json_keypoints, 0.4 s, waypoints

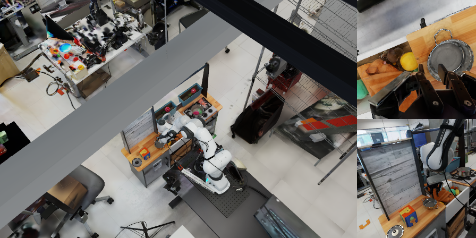R 611 65 230, -3 -1 -100, 37 93 -2, 33. Camera -612 942 3153, 39 -34 -86, -64 -76 1
{"arm": {"points": [614.3, 66.0, 350.4, 600.8, 39.9, 231.0, 620.4, 89.5, 229.9]}}

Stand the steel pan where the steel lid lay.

{"arm": {"points": [613.4, 63.1, 341.7, 604.3, 37.8, 221.7, 621.1, 88.8, 221.7]}}
